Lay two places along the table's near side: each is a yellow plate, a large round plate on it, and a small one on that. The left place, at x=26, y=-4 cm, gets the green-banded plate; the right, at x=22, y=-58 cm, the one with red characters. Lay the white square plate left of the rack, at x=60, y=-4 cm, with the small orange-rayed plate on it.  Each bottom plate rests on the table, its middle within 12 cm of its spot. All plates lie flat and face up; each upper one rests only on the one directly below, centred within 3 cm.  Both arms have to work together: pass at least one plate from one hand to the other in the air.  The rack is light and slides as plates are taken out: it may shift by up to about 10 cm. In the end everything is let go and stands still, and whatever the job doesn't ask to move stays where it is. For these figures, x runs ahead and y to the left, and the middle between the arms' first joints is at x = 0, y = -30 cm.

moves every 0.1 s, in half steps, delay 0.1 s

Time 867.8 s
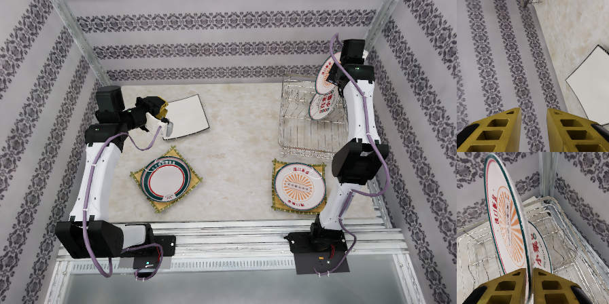C560 R597665423531567567586511450004 L448658380555544571476590463018

R384468476497498532497
R358470476499498538497
R342486473496498544497
R340496475496500546497
R344514475494504546497
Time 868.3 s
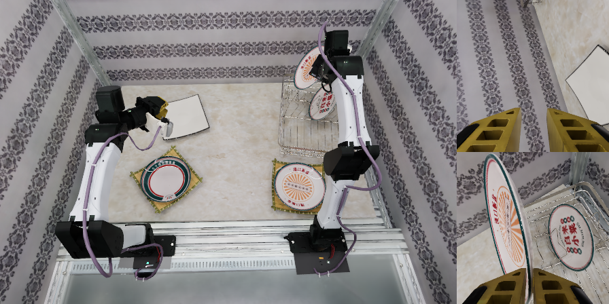C560 R574657422517569571585526455003 L448658380555544571476590463018

R348524476494504546497
R350532478495506544497
R353542481495506544497
R354538485499506542497
R356530489503506543497
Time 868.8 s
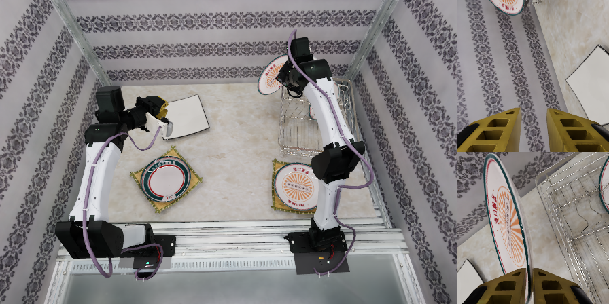C560 R545664419499574567579542455003 L448658380555544571476590463018

R360524490505506541497
R359522492505506541497
R361530494505506539497
R360540498501506539497
R360556500498504538497
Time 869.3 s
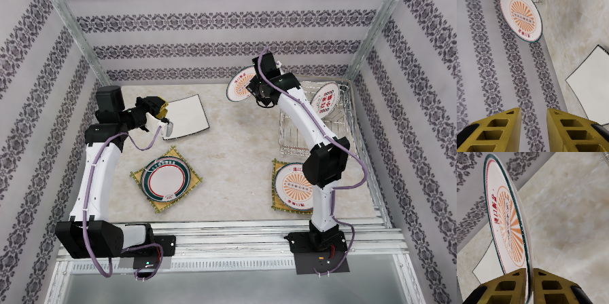C560 R518673417484572567569557455003 L448658380555544571476590463018

R358566502496504536497
R358570500494504535497
R356566500494504535497
R356560498496502536497
R354552499496502538497
